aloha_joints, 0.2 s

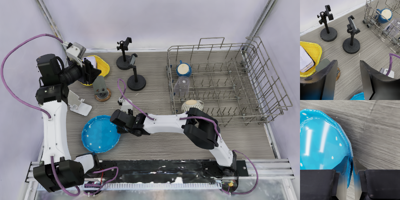R joints 71 123 88 -15 20 54, 202 196 50, 51 46 -72, 27 -89 -37, 6. L joints 13 67 73 -30 46 16, 340 264 341, 78 -56 -27, -57 -82 2, 40. Camera -173 32 968, 50 1 -87, -1 -100 -1
[0.223, 1.161, 1.279, -0.515, 0.797, 0.275, 0.46, 1.240, 2.154, 1.537, -0.262, 0.353, 0.948, 0.07]

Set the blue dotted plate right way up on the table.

[0.223, 1.161, 1.279, -0.515, 0.797, 0.275, 0.45, 1.236, 2.146, 1.541, -0.265, 0.356, 0.949, 0.00]
